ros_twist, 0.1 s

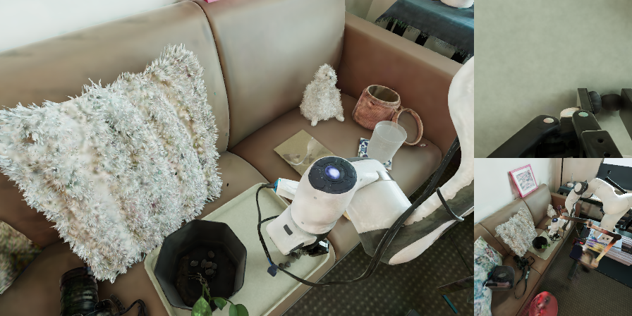R 474 72 19, 0 0 -100, -79 -61 0, 27. Camera 381 338 697, 49 -39 -78, -60 -80 2

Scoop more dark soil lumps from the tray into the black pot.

twist: {linear: {x: 0.001, y: 0.014, z: 0.145}, angular: {x: 0.00, y: 0.00, z: 0.00}}
gripper: {position: 0.000}
